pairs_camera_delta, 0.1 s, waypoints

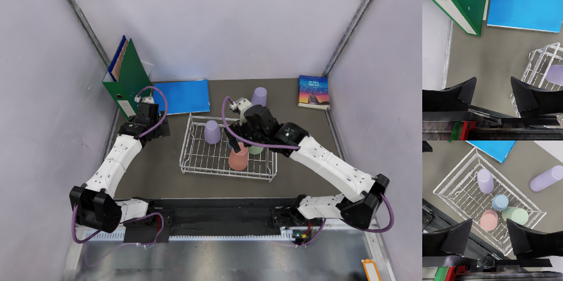R 108 -16 807, -40 -18 90, 82 -51 26, 86. L -243 -36 909, -18 -20 96, 97 -20 14, 86. Camera 944, -4 -49 -87

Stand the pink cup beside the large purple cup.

R: position x=-1 y=+7 z=+6 rotation rx=+1.8 ry=-0.5 rz=+0.6 grip=+1 | L: position x=+1 y=+0 z=+0 rotation rx=+0.0 ry=-0.2 rz=+0.0
